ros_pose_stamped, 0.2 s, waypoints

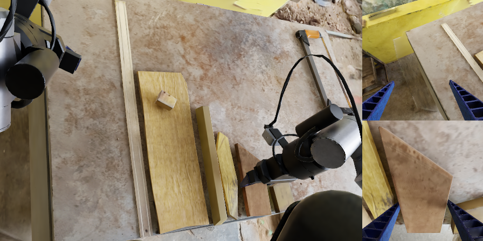R 319 -301 14, -9 -2 -100, 32 -95 -1, 86. L 408 303 157, 71 -6 -71, -8 -100 -1, 103. Camera 70 238 706, 42 -36 -83, 16 -88 46
right_pose: {position: {x: 0.3194, y: -0.3012, z: 0.0138}, orientation: {x: 0.986, y: 0.160, z: -0.044, w: 0.004}}
right_gripper: {position: 0.0861}
left_pose: {position: {x: 0.4079, y: 0.3030, z: 0.1569}, orientation: {x: 0.923, y: -0.040, z: 0.383, w: 0.013}}
left_gripper: {position: 0.1029}

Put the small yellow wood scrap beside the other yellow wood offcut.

right_pose: {position: {x: 0.3198, y: -0.3006, z: 0.0436}, orientation: {x: 0.986, y: 0.159, z: -0.044, w: 0.003}}
right_gripper: {position: 0.0852}
left_pose: {position: {x: 0.4078, y: 0.3030, z: 0.1567}, orientation: {x: 0.923, y: -0.040, z: 0.382, w: 0.013}}
left_gripper: {position: 0.1031}
